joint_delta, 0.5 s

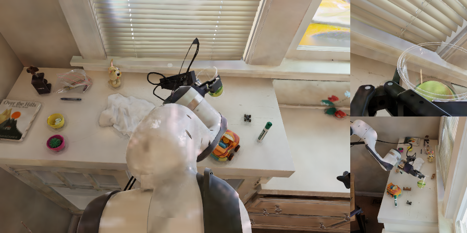R joints 16 25 -38 -110 -126 148 -63, 708 -310 126, 65 -73 -21, -52 -63 58, 88. Camera 147 5 775, 55 -18 -82, -30 -95 0

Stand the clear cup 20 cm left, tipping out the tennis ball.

R534537466508434525265499
